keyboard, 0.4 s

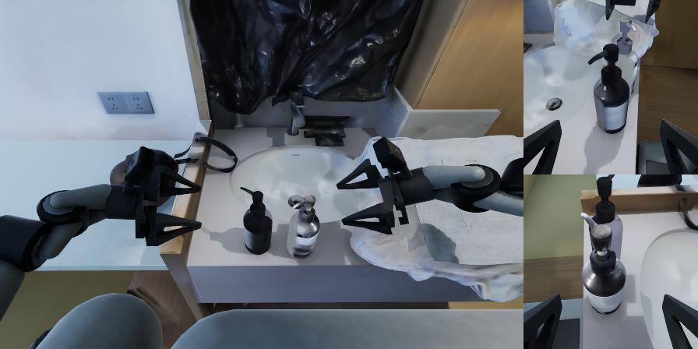R 159 378 303, -88 47 8, 9 0 100, 81. L -120 372 289, 94 30 17, 18 1 -98, 81. Base. Camera 538, 0 71 70, 100 0 0

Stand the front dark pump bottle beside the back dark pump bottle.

R> d6 r2 l1
